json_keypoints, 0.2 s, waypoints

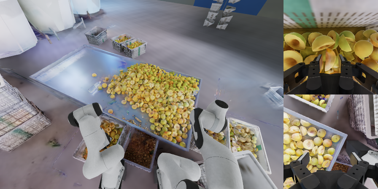R 268 -424 717, 0 1 -100, -100 -2 0, 85. L 220 388 205, -15 -9 -99, -95 29 12, 35. Camera -123 6 1545, 64 3 -76, 7 -100 2
{"right": {"points": [268.4, -424.4, 836.6, 321.0, -422.7, 716.7, 216.0, -424.7, 716.6]}, "left": {"points": [237.6, 398.9, 323.7, 193.7, 396.4, 208.7, 246.4, 380.4, 202.3]}}

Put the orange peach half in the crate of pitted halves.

{"right": {"points": [268.4, -424.5, 836.8, 320.9, -422.8, 716.8, 215.9, -424.8, 716.8]}, "left": {"points": [239.8, 398.2, 321.9, 197.8, 396.0, 206.1, 250.8, 378.9, 200.7]}}
